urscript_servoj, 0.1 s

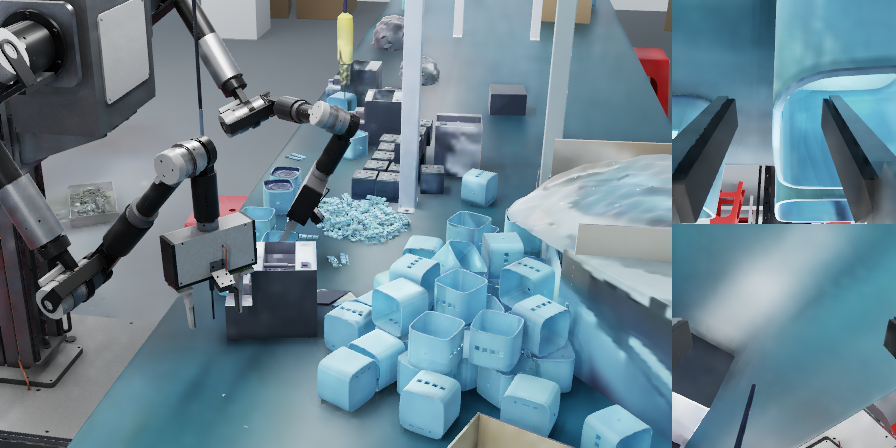R joints 119 -88 -72 -108 -8 137 21, 395 -412 112, 1 3 -100, -69 -72 -3, 82. L joints -128 -109 140 -62 -44 115 -63, 406 32 56, -48 -2 -88, 4 -100 0, 34. Camera 850 -1698 881, -17 90 -41, 98 19 0
servoj([2.0829, -1.5297, -1.2503, -1.8913, -0.1325, 2.3862, 0.3742]) # right
rq_move(0) # right
servoj([-2.2378, -1.9016, 2.4399, -1.0779, -0.7646, 2.0018, -1.1052]) # left
rq_move(150) # left

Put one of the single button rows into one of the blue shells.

servoj([-2.2470, -1.9027, 2.4349, -1.0904, -0.7738, 2.0199, -1.1172]) # left
rq_move(155) # left
